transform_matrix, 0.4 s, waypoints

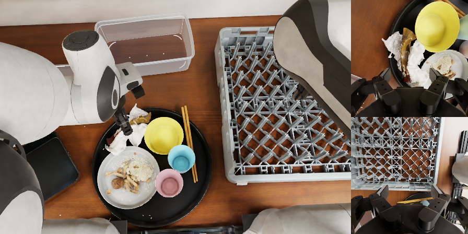R 325 -246 325, -3 -1 -100, -100 -1 3, 85. L 326 166 108, -14 -7 -99, -88 -45 15, 76. Camera 24 28 889, 37 -2 -93, -5 -100 0
right matrix: 0.008 -1.000 -0.027 0.325 -1.000 -0.007 -0.013 -0.246 0.013 0.027 -1.000 0.325; gripper: 0.085
left matrix: 0.459 -0.878 -0.136 0.326 -0.889 -0.453 -0.071 0.166 0.000 0.154 -0.988 0.108; gripper: 0.076

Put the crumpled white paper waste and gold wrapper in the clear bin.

left matrix: 0.462 -0.876 -0.138 0.323 -0.887 -0.456 -0.072 0.151 0.000 0.156 -0.988 0.040
